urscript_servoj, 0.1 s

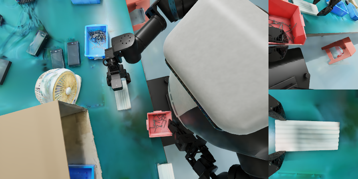R joints 10 -35 24 -121 47 36 80, 269 -187 8, 0 26 -97, 100 -5 -1, 73. L joints 54 68 -25 -134 -31 2 -11, 52 77 68, 15 -74 -65, -92 14 -38, 3. Camera 237 34 872, -5 -20 -98, -97 23 0
servoj([0.1771, -0.6122, 0.4206, -2.1060, 0.8183, 0.6347, 1.3930]) # right
rq_move(52) # right
servoj([0.9418, 1.1787, -0.4411, -2.3324, -0.5396, 0.0264, -0.1839]) # left
rq_move(247) # left

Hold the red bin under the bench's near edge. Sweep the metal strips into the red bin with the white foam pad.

rq_move(118) # right
servoj([0.8668, 1.1470, -0.4293, -2.3222, -0.5033, 0.0254, -0.2424]) # left
rq_move(255) # left
